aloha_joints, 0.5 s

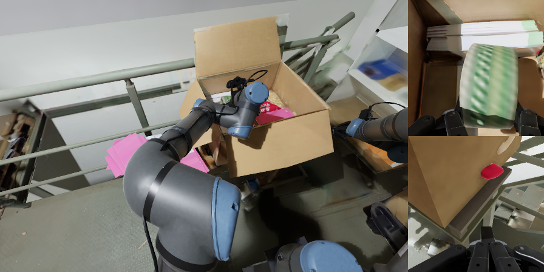R joints -143 -133 -95 -39 142 -87, 456 -781 100, 65 45 -61, 57 -82 -1, 0. L joints -130 -142 -61 -36 114 -33, 672 -311 193, 62 0 -78, -3 -100 -2, 50. Camera 69 0 842, 58 -18 -80, -29 -96 0
[-2.278, -2.484, -1.060, -0.628, 1.988, -0.571, 0.57, -2.496, -2.327, -1.663, -0.684, 2.482, -1.527, 0.00]

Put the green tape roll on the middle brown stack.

[-2.277, -2.492, -1.052, -0.636, 1.984, -0.573, 0.11, -2.496, -2.327, -1.663, -0.684, 2.482, -1.527, 0.00]
